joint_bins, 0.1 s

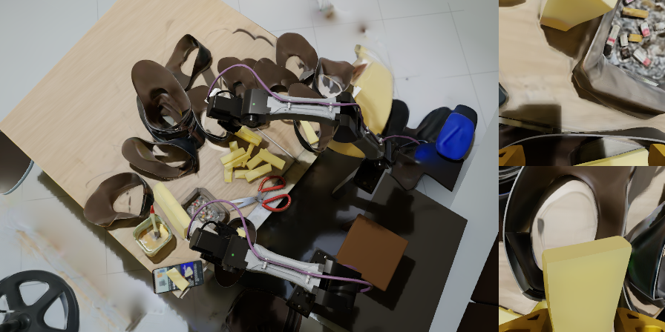R joints 25 128 126 -67 17 27, 485 -65 154, 43 -14 -89, -13 -99 9, 29. L joints 12 84 60 -44 6 6, 327 282 110, 38 -2 -92, 8 -100 6, 62. Camera 199 292 1251, 13 -22 -97, -86 -51 0

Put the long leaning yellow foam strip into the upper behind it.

127 133 132 134 131 133 62 116 126 128 123 122 109 172
